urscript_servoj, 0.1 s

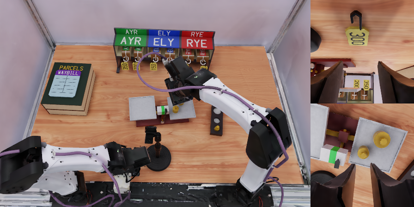R joints 39 101 86 -47 7 15, 328 -57 154, 46 19 -87, 38 -92 -1, 25. L joints -72 74 33 -42 -21 108, 154 133 48, 37 0 -93, -3 100 -1, 54. Camera -164 16 965, 50 1 -86, 2 -100 0
servoj([0.6801, 1.7618, 1.5041, -0.8139, 0.1203, 0.2699]) # right
rq_move(185) # right
servoj([-1.2570, 1.2952, 0.5749, -0.7291, -0.3594, 1.8856]) # left
rq_move(105) # left

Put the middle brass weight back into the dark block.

servoj([0.6878, 1.7717, 1.4866, -0.8082, 0.1404, 0.2818]) # right
rq_move(182) # right
servoj([-1.2654, 1.2956, 0.5716, -0.7589, -0.3604, 1.8678]) # left
rq_move(106) # left
